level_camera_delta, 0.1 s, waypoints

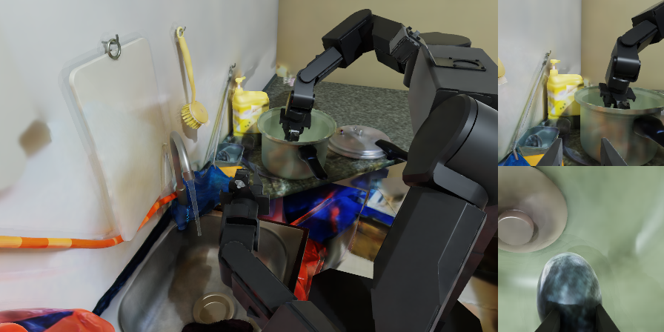R 141 571 1013, -12 95 30, -99 -15 8, 20. L 0 437 611, 11 -25 96, 99 -1 -12, 24. Camera 656, 0 57 82, 100 0 0

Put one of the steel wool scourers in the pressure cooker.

R499516505501500499529 L499500500500500500501
